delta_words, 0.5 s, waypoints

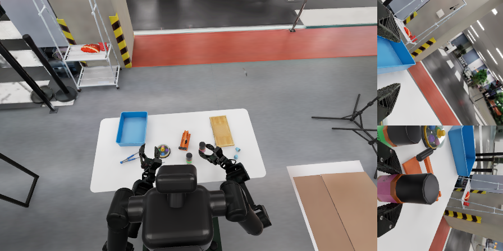R 99 1313 659, -62 38 68, 71 -10 70, 44. L -239 1196 621, -8 14 99, 84 54 -1, 68. Camera 1405, 0 84 54, 100 -1 0

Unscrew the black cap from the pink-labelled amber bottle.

R left 112 up 85 near 5 tipaway 24 ccw 9 tipright 26 close 44 L right 31 down 4 near 3 tipnear 10 cw 18 tipleft 53 open 1
